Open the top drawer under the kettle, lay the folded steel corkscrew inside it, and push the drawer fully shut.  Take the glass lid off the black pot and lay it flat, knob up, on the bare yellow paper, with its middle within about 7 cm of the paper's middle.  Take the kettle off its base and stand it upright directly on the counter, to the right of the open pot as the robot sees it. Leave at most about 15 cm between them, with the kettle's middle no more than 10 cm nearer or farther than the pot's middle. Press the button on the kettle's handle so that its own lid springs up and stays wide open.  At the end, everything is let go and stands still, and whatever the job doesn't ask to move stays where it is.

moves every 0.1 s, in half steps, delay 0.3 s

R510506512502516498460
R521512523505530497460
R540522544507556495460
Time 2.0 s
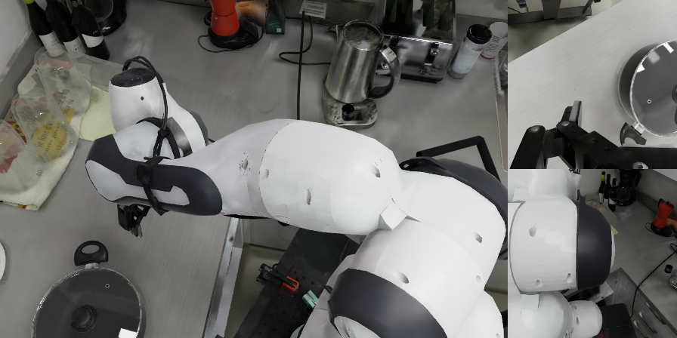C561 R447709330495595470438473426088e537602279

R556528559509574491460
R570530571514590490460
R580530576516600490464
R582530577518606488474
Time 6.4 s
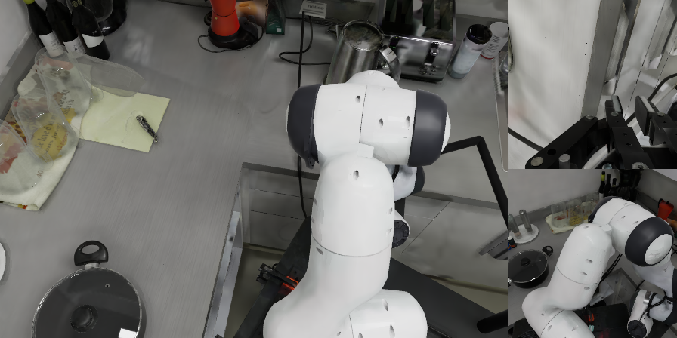C561 R563787386492576565500565424020e535627336

R525544522506512501500
R514520518504508501500
R510504518504506501500
R508496517504506501500
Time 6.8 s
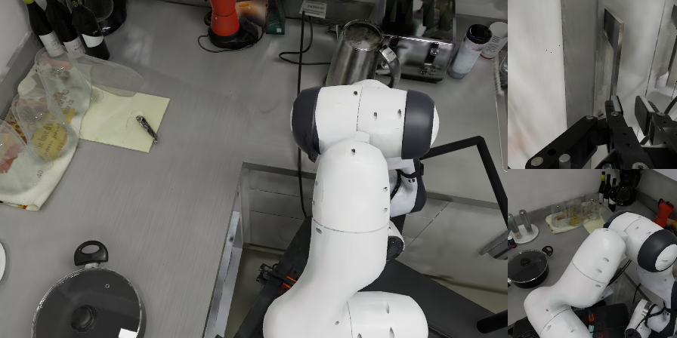C561 R569798389497571570489570429020e538639345

R508496513504506501500
R507498509
R503498505
hold
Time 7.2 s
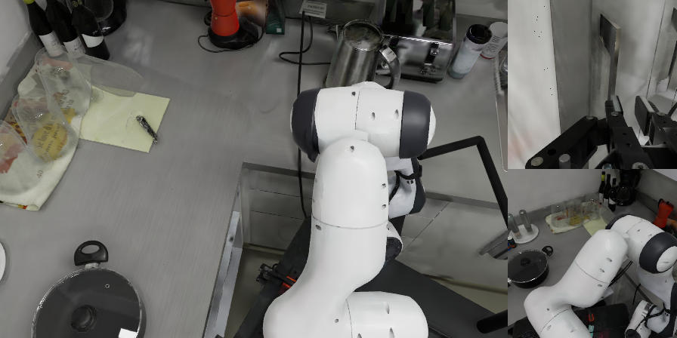C561 R570800390498571571489570430020e538642347

hold
hold
hold
hold
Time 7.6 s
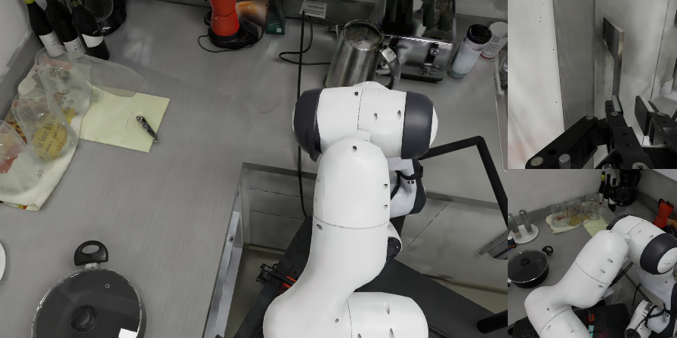C561 R571800391499570571487571431020e539642347

R500510512
R502520527505500497500
R503526535
R503534533505500495500
R506536527
R507534521e516532514
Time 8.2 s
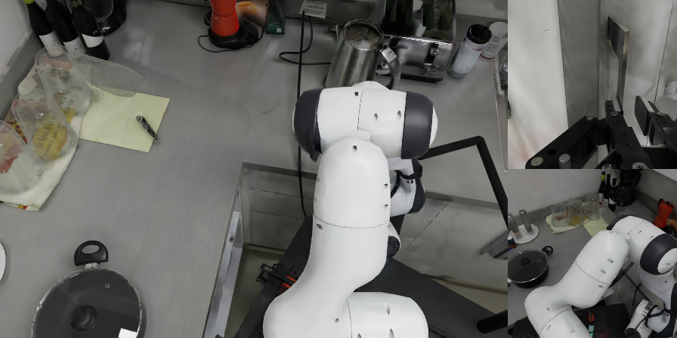C561 R571800393500569573486572432020e539642347

R508530517e521528511
R508528513
R511528508
R508528503
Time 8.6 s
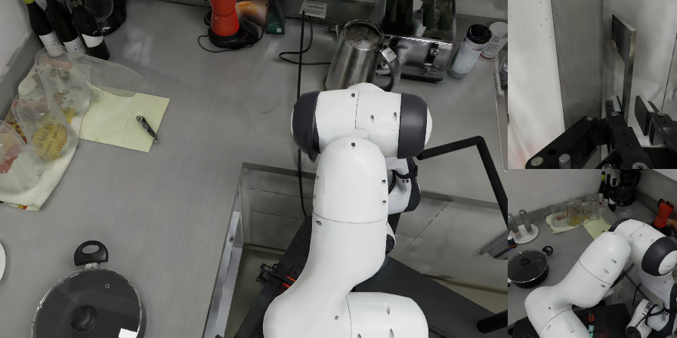C561 R571803397501567574486573433020e539646349

R504524499497498495500
R502520498497496495500
R502514498497496495500
R502510498497498495500
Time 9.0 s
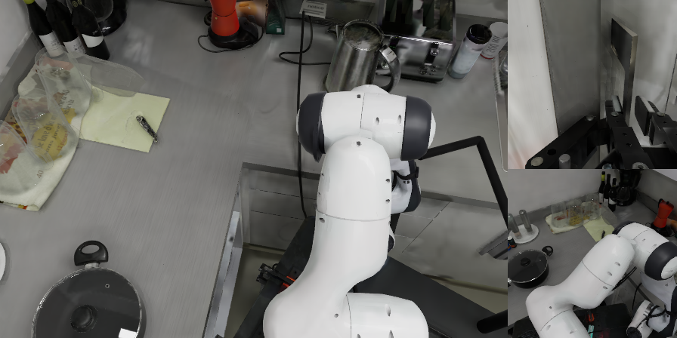C561 R571806399501567574486574434020e542649350

R503510496
R503510496e510504501
R503508496e510504499
R503506496
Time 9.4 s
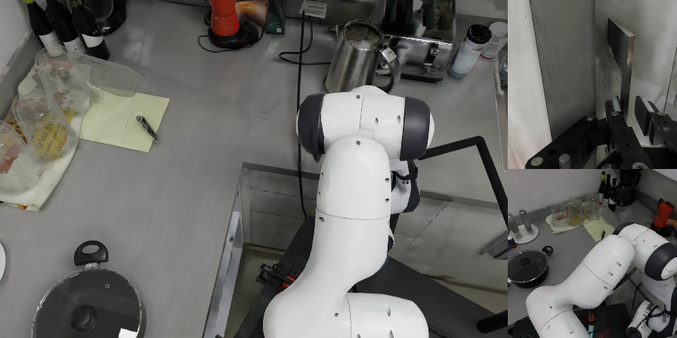C561 R571807399501567574486574434020e542650351

R504504499
hold
hold
hold
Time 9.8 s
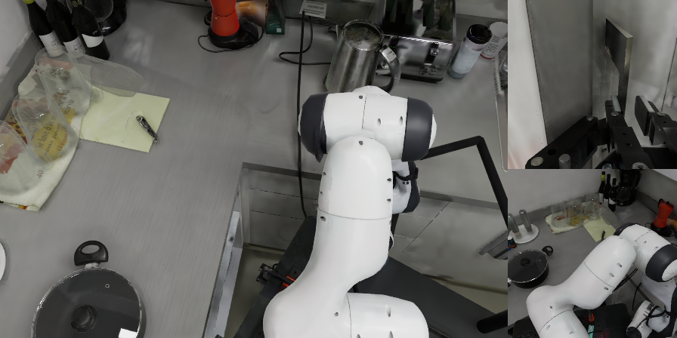C561 R572807399501568574487573433020e543650351

R498502488492500499500
R496502475486502500500
R492502456472504500495
R488504442460506500495
R487504421443506504500
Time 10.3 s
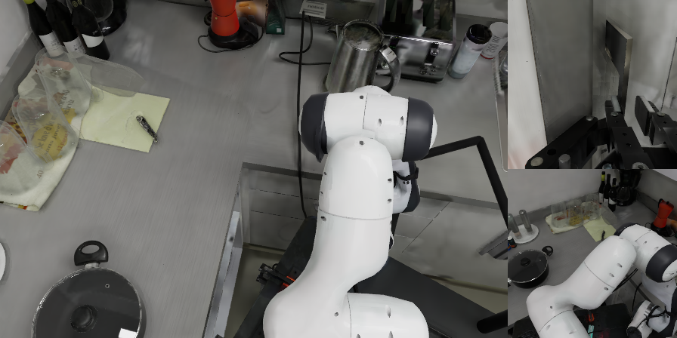C561 R572808399502568573488572432020e543650351

R486506405434506511500
R487506395437502513500
R489506393446502512500
R491504394456502510500
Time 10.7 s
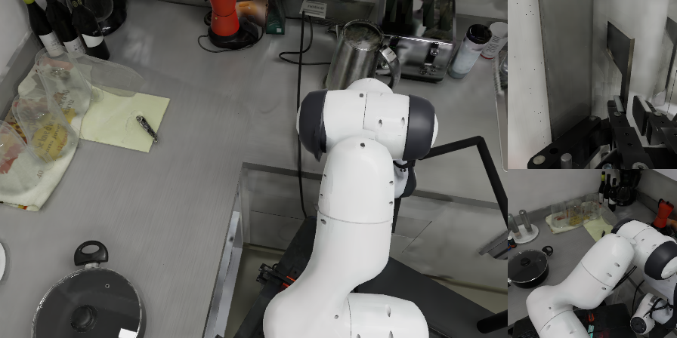C561 R571807395504581559487559420016e542646349

R494504392460502510500
R496504415473502508500
R499502435483502506500
R498500455491502505500
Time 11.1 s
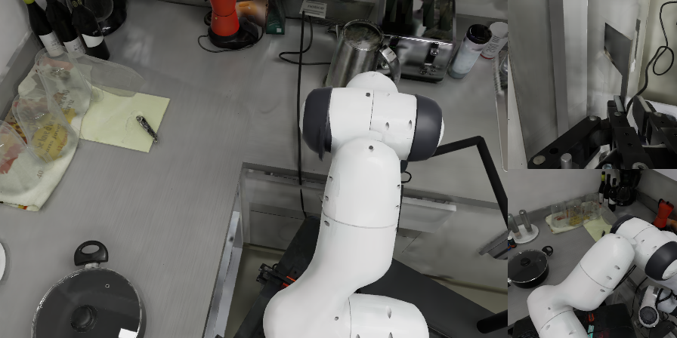C561 R570807384500593536485536408016e543643347

R496498469493502505500
R493496477495502505500
R493496479
R493496479
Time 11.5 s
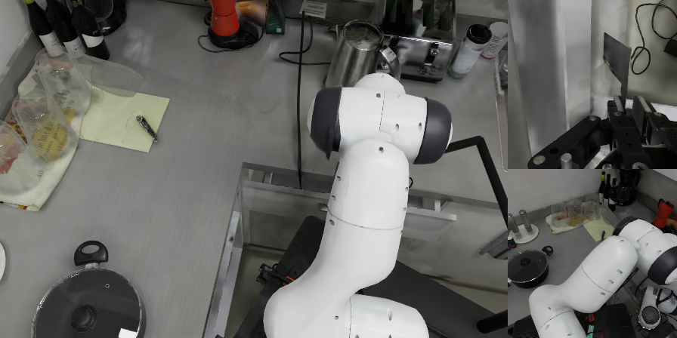C561 R570808378500596529484528406016e546643347

R495496479
R494496483
R496496489
R497496495
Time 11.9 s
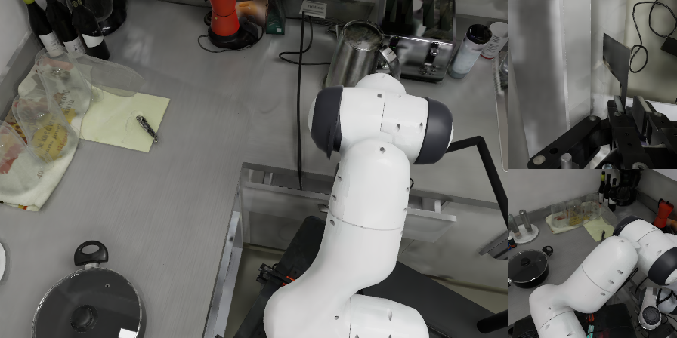C561 R570808377498596528483527405016e546643347

R499496504
R501496510
R500496514
R500496514
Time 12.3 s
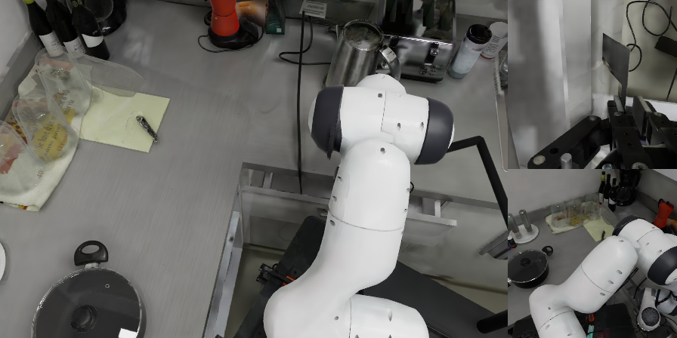C561 R569808373498597526482525405016e546642346

R500496514
R500498514
R502498512
R501500510
R501502508
R501502506
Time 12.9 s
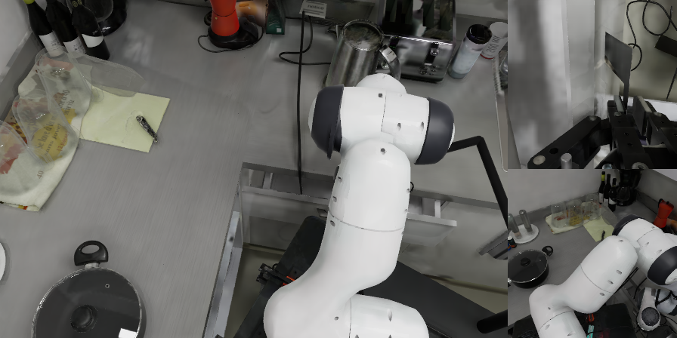C561 R569807374498597526482525405016e546642346

R501504504
R504504503
R504504503
R504504501
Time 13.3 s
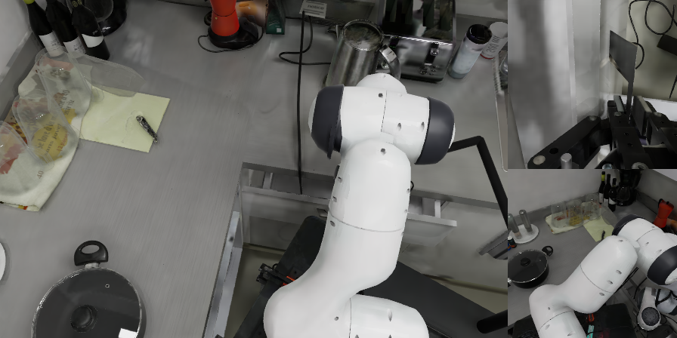C561 R569807375497596527482526405016e546641346

R504504501
R504504501
R504504501
R504504503
R504504503
R504478499
R507452495
R512424488495484503500
R515396482493470509500
R517400480492448501500
R521414481495434491500
R519430481496424485500
R508448475493418481500
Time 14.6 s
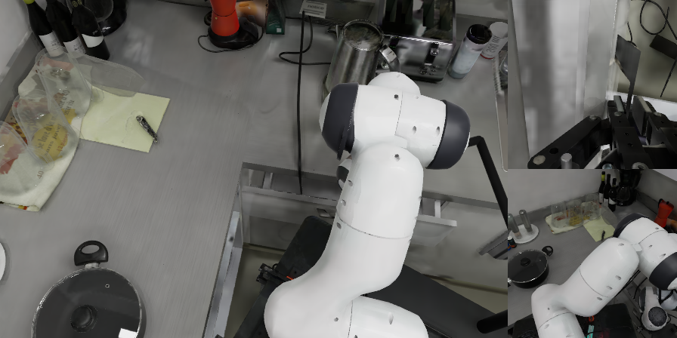C561 R571801374493597523492522403015e550637342

R502458470491416478500
R503464468489414476500
R507464469489412476500
R511464469491410476500
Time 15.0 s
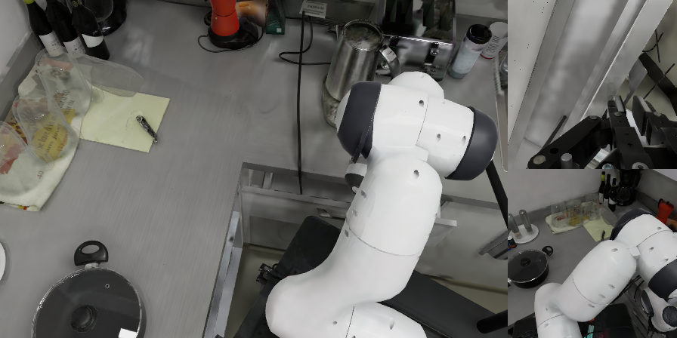C561 R577793374492598518530520407015e553630335

R515462470491410476500
R517462470491410476500
R517462470491410476500
R514462472491412476500
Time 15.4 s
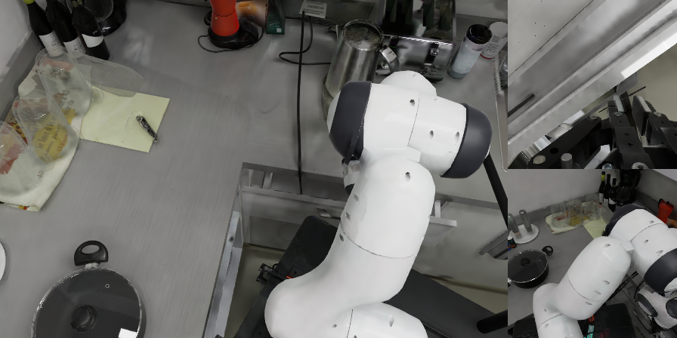C561 R579790373497599511569510428015e550627334

R511474496494428475485
R507488521494442475485
R501504547496464475488
R499522564498480473500
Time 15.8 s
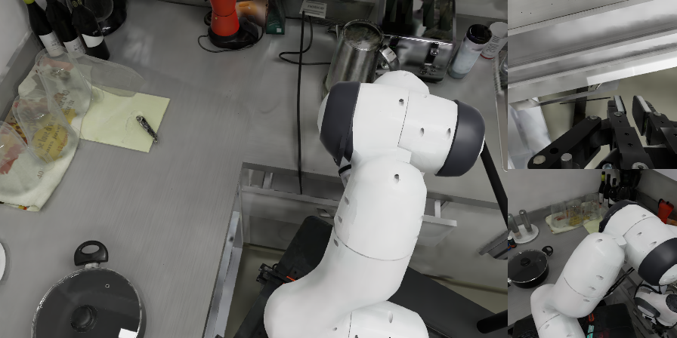C561 R584787372505600508593498464014e546626334

R501536577500492474500
R504546581500500474500
R510538556499502480500
R512528530498502486500
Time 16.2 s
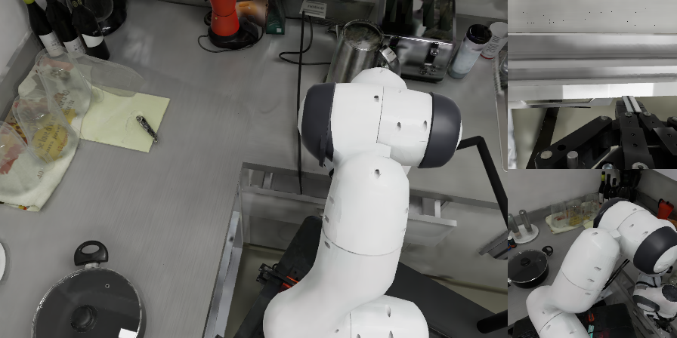C561 R584785380515598509597487481000e538628337

R513530510499502492500
R514532500
R511536496
R505542497
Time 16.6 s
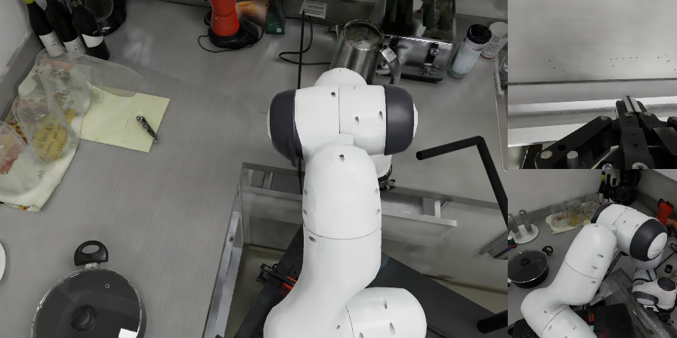C561 R583790388523597509596479482000e529636343

R503546496
R500546498
R500534498
R500522498
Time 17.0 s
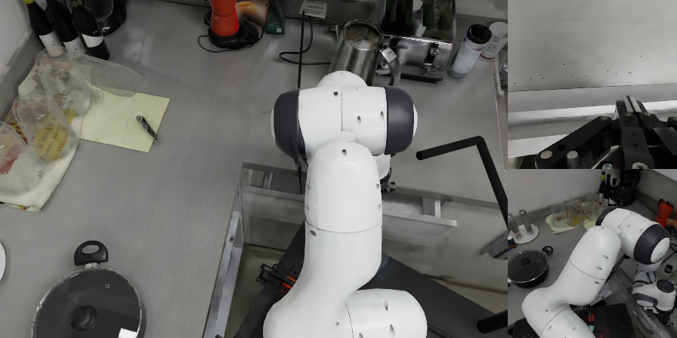C561 R585795388524597509596478481000e531640346

R494510471497500504500
R486504443495502507500
R481500412492504511500
R476494391490504513500
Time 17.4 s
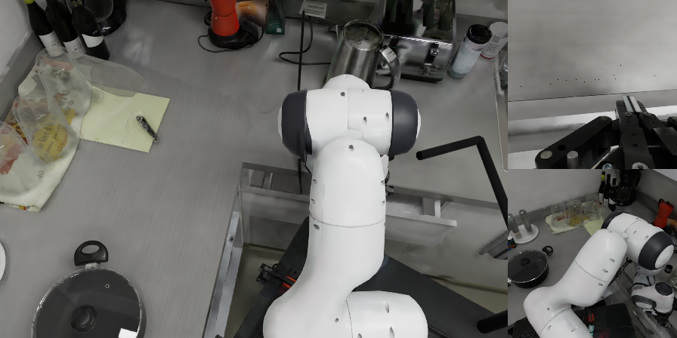C561 R585800388524597508595478480000e534644348

R471484381490504515500
R466484358485506518500
R464484347485506518500
R462482345485506518500
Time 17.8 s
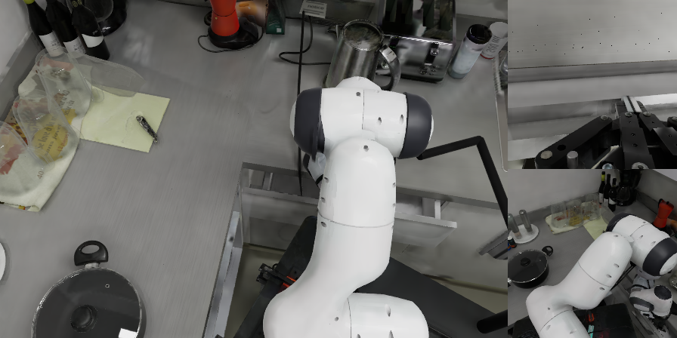C561 R584802382521598506596481478000e540643347

R469482378488504512500
R477482412491502509500
R482482445493498503500
R480482469
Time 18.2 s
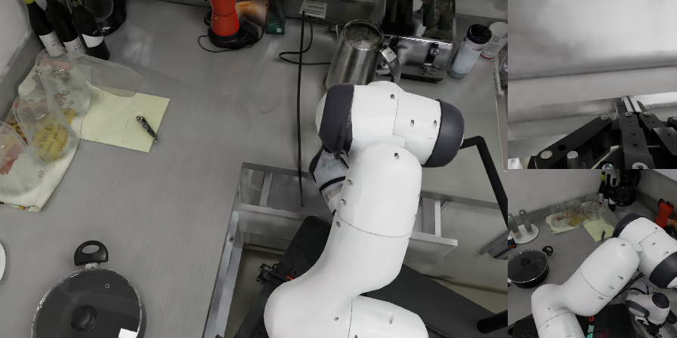C561 R581802367513599501596488475000e548639344

R483482481
R484482484
R488482482
R490488482
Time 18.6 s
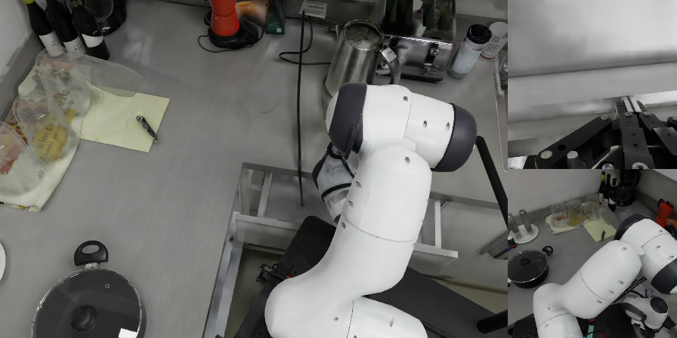C561 R580802360511599498596489474000e551637342

R494494483
R496500483
R498504488
R499506492
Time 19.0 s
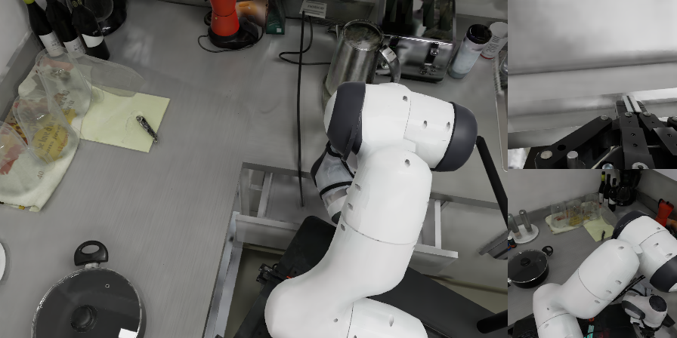C561 R578799360511599499596489476000e550635341

R500504498
R501504504
R503504507
R503504507
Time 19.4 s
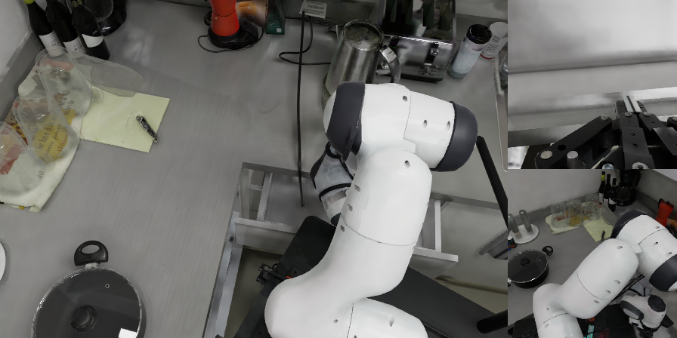C561 R578799358511599498596489476000e550635340

R503504507
R503504507
R503504507
R503504507
R503504507
R502474514502498502500
R501444522501496504500
R482408528501476506540
R459380534503458508540
R419364527502430512540
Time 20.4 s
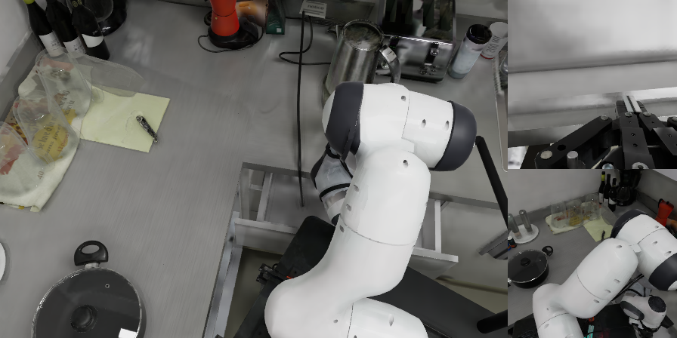C561 R578799357510599497597489476000e548633340

R395358511500410516532
R377368500497398518523
R365378494498392516514
R351400494500388514505
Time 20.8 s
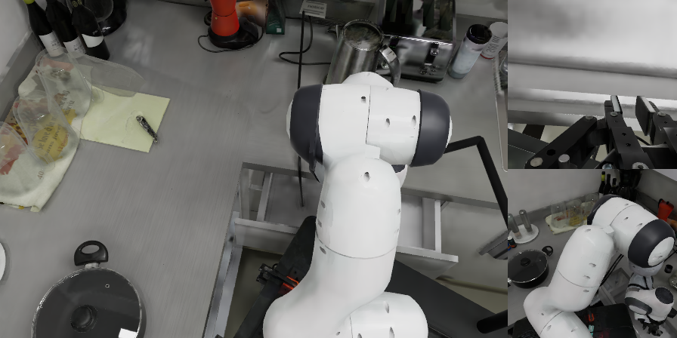C561 R575786364508600499600492499026e535624332

R343418495501386510500
R339432499501386508500
R340440503501386506500
R341444511501386506500
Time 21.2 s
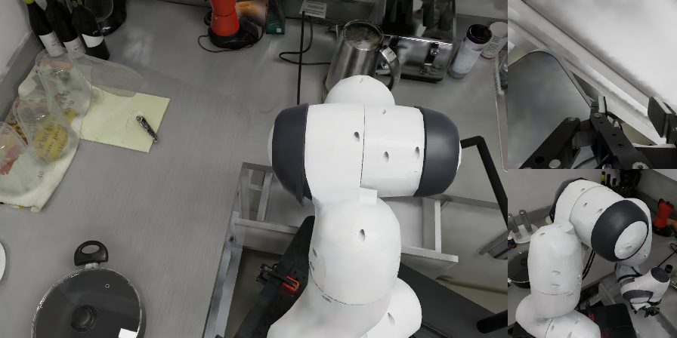C561 R557770367503600499586498552045e529611314

R345448520501386504500
R346450532501384504500
R348454546500384502500
R349458565500384500500
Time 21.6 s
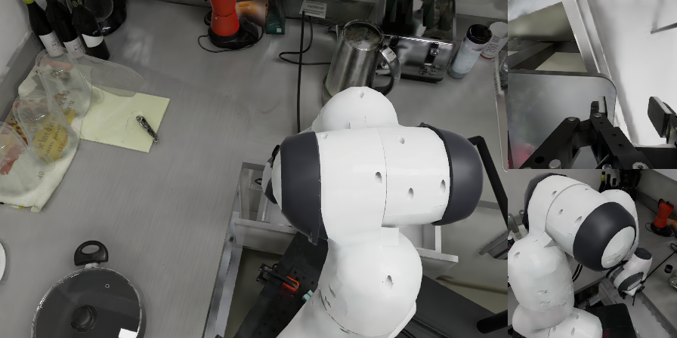C561 R533762369501600499543500590045e529606303

R349464577500386498500
R351474589500388498500
R352486598501392496500
R353496604501394496500
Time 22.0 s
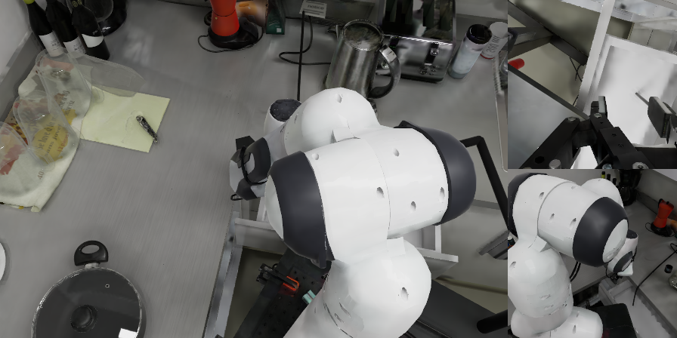C561 R509755375499600500485500599045e526605300

R353504610501396494500
R352510612503400494500
R350514613503402494500
R350520613507406497500
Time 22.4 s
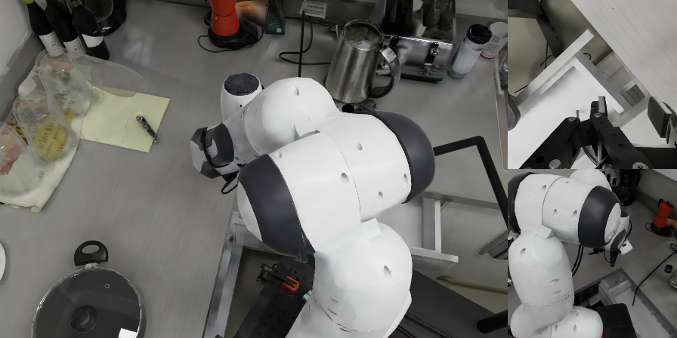C561 R487750387498600501434498575045e518608305

R350524615507408497500
R351530618510412497500
R353534620512414498500
R353538622514416498500
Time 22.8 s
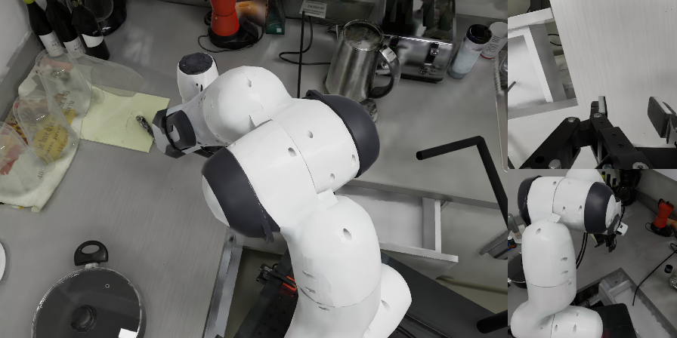C561 R464749402498600504406497534045e507615314

R353542622516416498500
R352542624518418499500
R352542624520420499500
R370538612518430499500
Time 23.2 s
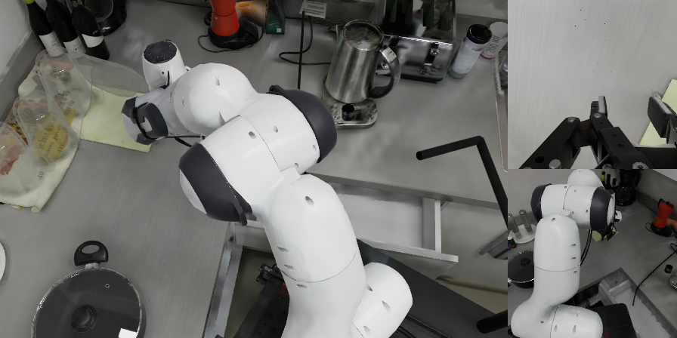C561 R442752416494599509401495490045e498627324

R386534601516440498500
R426526576512460500500
R458518554508478499500
R482510538504490499500
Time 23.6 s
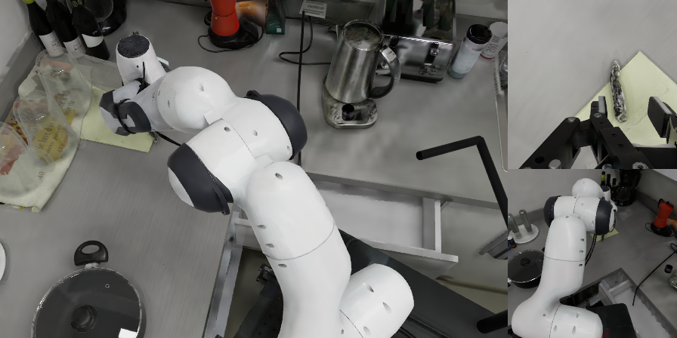C561 R422756430489598514412497452045e491641333

R492504525504494499500
R495500518
R496500514
R497502510
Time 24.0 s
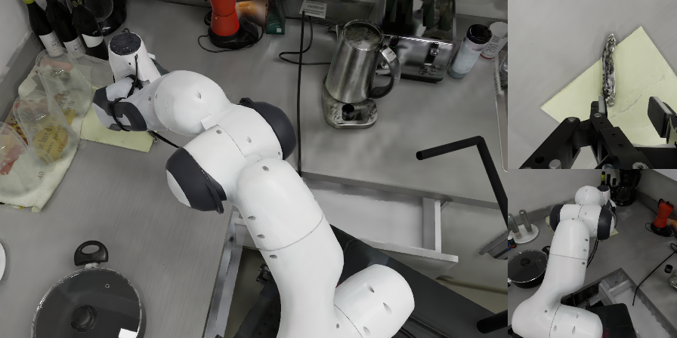C561 R415759436487598516418498442045e488651337

R497504506
R499504504
R500504500
hold
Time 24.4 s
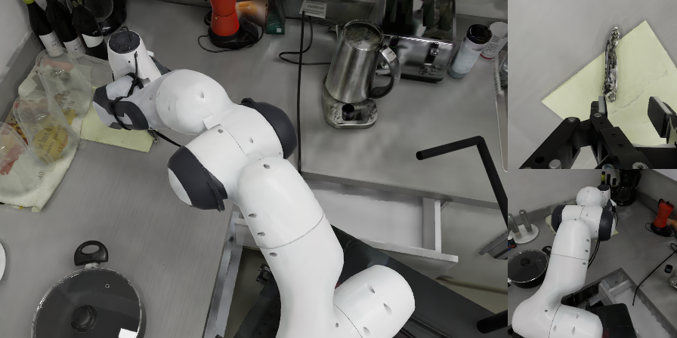C561 R415759438487598517420499440045e489652338

hold
hold
hold
R499526504498502498500
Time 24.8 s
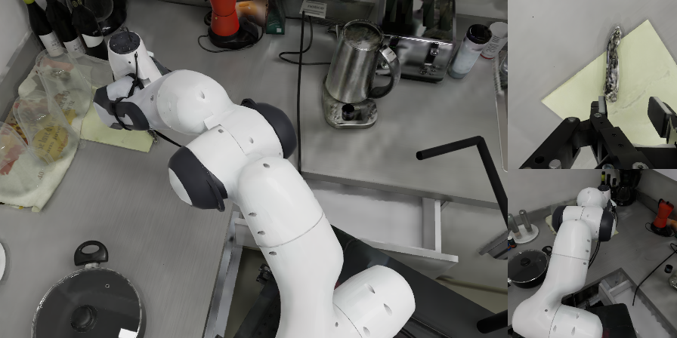C561 R415759438487598517420500440045e489653339

R499554508
R496584514499498496500
R495604518
R493598521498496498500
R493582523
R492560525
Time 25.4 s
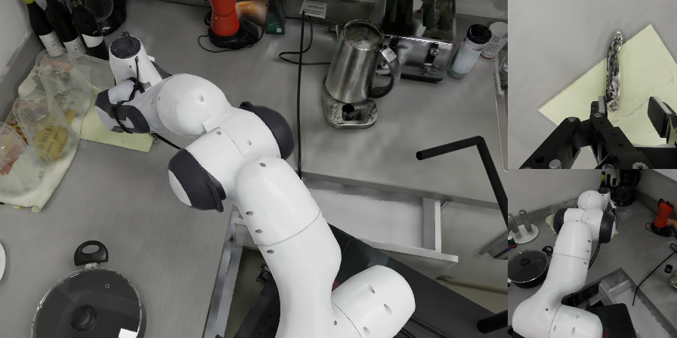C561 R415766438488598515420499440045e488657340

R491544523
R491538519
R491536517
R492526513
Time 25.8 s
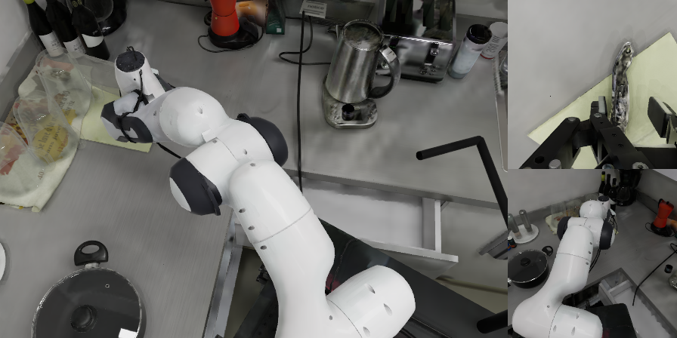C561 R414779439489598514419499441045e486668342

R495516509
R495508507
R497502506
R497500504
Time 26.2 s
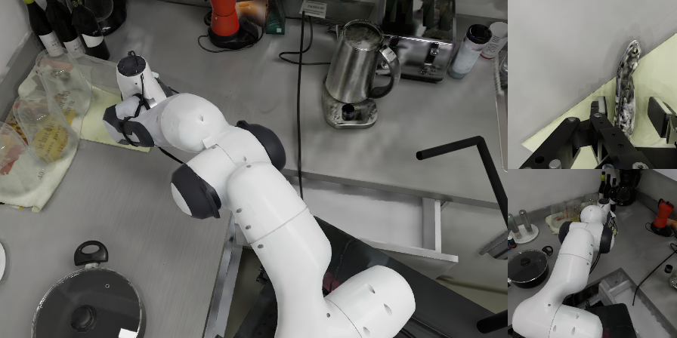C561 R414784441489598514419499441045e486674343

hold
hold
hold
hold
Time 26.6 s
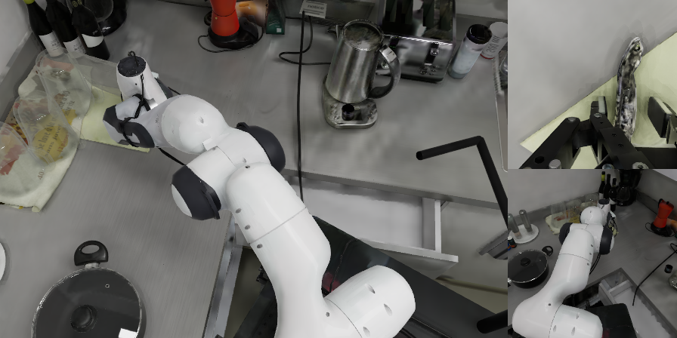C561 R413784442489598515420500440045e486676343

R496500497
R496500497
hold
hold
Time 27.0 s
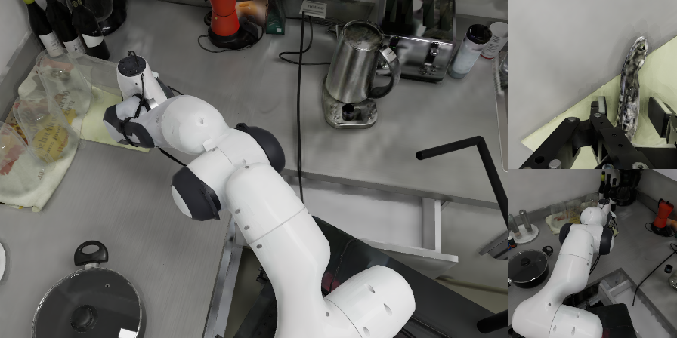C561 R414784442489598515421500439045e485677343

hold
hold
R502500500500500498460
R502500500500500498460
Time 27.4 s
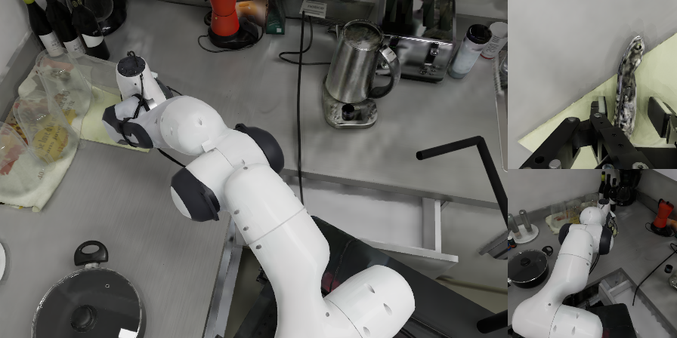C561 R413784442489598515421500439045e485677343

R500500500500500500460
R500500500500500500469
R500500500500500500478
R500500500500500500479
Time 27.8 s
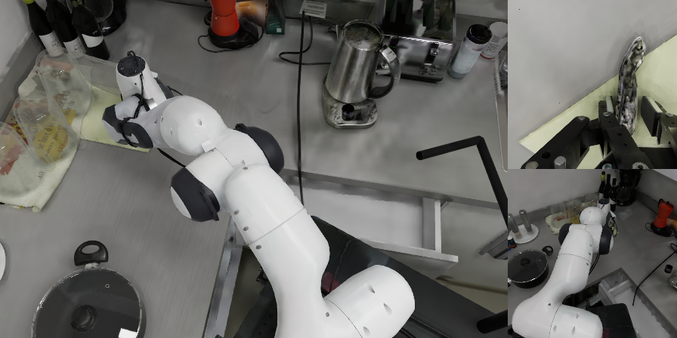C561 R413784442489598514421500439027e485677343

R500500500500500500479
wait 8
R503470496
R505438493
R519406479
R534382463498498498490
R572386426495492495490
